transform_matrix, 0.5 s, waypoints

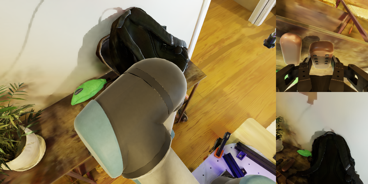R 493 234 373, 55 16 -82, -28 96 0, 41. Camera 191 240 1226, 38 -31 -87, -63 -78 0
matrix: -0.788 -0.283 0.546 0.493 -0.233 0.959 0.161 0.234 -0.570 0.000 -0.822 0.373; gripper: 0.041

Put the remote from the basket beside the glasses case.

matrix: -0.728 -0.240 0.643 0.521 -0.177 0.971 0.162 0.261 -0.663 0.004 -0.749 0.362; gripper: 0.001
